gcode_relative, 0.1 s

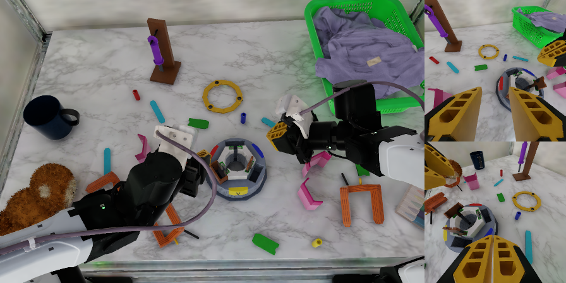R 308 -95 99, 29 81 -52, 93 -37 -6, 0. L 263 73 132, 79 -36 -50, -38 -92 6, 40. Camera -4 8 696, 45 4 -89, -1 -100 -5

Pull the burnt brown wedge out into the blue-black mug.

T1 G91 G1 X-1.8 Y2.3 Z-11.1 A0.0 B0.9 C0.8 S0.0
T2 G91 G1 X-7.5 Y-23.2 Z3.4 A0.5 B0.3 C-2.2 S26.5
